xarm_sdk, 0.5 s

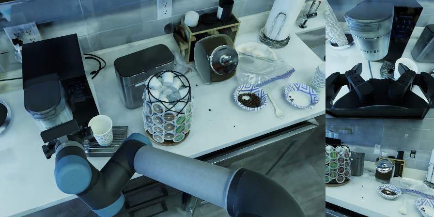R 417 618 253, 73 32 -60, 40 -92 0, 85. Camera -23 344 982, 58 -4 -81, -6 -100 0
arm.set_servo_cartesian([417.2, 617.9, 252.8, 179.8, -53.1, 23.8])
arm.set_gripper_position(847)

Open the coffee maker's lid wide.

arm.set_servo_cartesian([395.2, 635.1, 300.7, 180.3, -50.2, 24.4])
arm.set_gripper_position(846)
